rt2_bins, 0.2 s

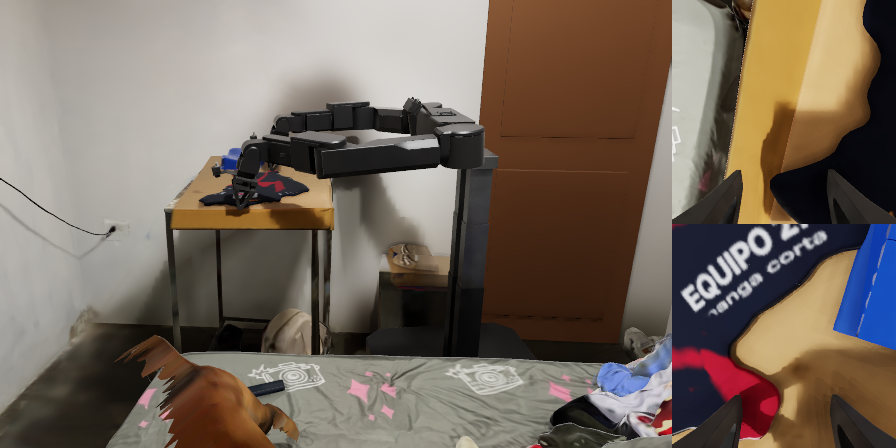R 534 -430 17, 26 4 -96, 13 -99 -1, 49. L 636 19 17, 26 3 -96, 14 -99 0, 50. Camera 530 1783 585, -10 -93 -34, -99 11 0

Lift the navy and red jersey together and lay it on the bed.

0 128 128 128 128 128 128 128 128 128 128 128 128 128 128
